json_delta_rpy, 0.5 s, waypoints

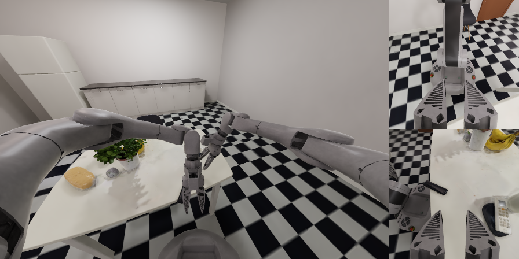R 535 -28 104, -9 43 -90, 98 21 0, 76. L 273 28 95, -50 -3 -87, -5 100 0, 59. Base. Camera 49 24 678, 84 0 -54, 0 -100 0

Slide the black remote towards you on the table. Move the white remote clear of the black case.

{"right": {"position": {"x": 0.4, "y": -0.1, "z": -0.1}, "rotation": {"roll": 0.0, "pitch": 0.6, "yaw": -0.4}, "grip": 0.65}, "left": {"position": {"x": -0.3, "y": -0.1, "z": -0.3}, "rotation": {"roll": 0.0, "pitch": 0.3, "yaw": 0.8}, "grip": 0.50}, "base": {"forward": 19.4, "left": 16.2, "turn_left": -1.6}}
